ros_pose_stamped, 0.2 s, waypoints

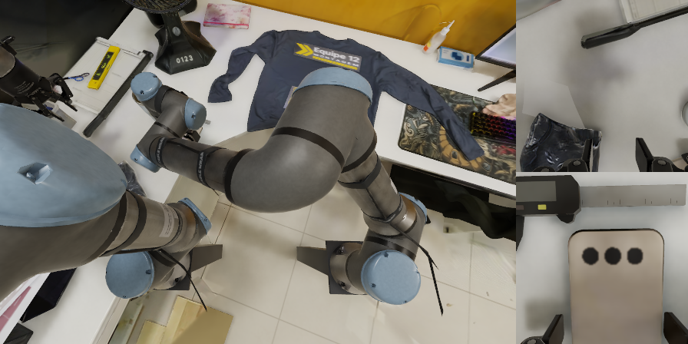R 454 304 5, 1 0 -100, -34 -94 -1, 88. L 417 569 239, 0 0 -100, 76 -64 0, 42. Camera 73 1 759, 31 1 -95, 2 -100 -1
right_pose: {position: {x: 0.4541, y: 0.3038, z: 0.0048}, orientation: {x: -0.985, y: 0.172, z: -0.004, w: 0.003}}
right_gripper: {position: 0.0876}
left_pose: {position: {x: 0.4167, y: 0.5688, z: 0.2388}, orientation: {x: -0.907, y: -0.422, z: 0.002, w: 0.002}}
left_gripper: {position: 0.0415}

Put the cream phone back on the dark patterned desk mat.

right_pose: {position: {x: 0.4553, y: 0.3006, z: -0.0009}, orientation: {x: -0.984, y: 0.178, z: 0.000, w: 0.002}}
left_pose: {position: {x: 0.4163, y: 0.5694, z: 0.2391}, orientation: {x: -0.907, y: -0.421, z: 0.002, w: 0.002}}
left_gripper: {position: 0.0422}
